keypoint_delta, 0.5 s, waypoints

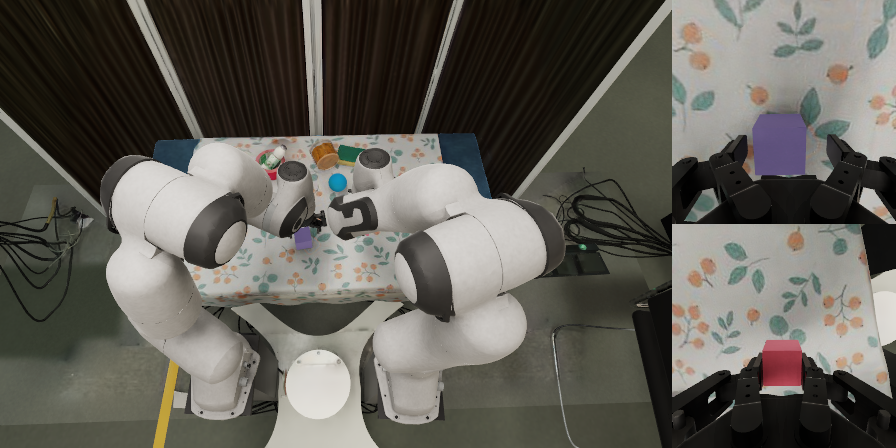R 87 1032 527, 0 100 0, -29 0 -96, 32. L -92 1091 534, 2 100 0, 98 -2 19, 77. Camera 1144, 0 89 46, 100 -1 0

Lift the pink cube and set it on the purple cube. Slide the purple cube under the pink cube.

R464496499490500471512500531 L466439496503503502488499498
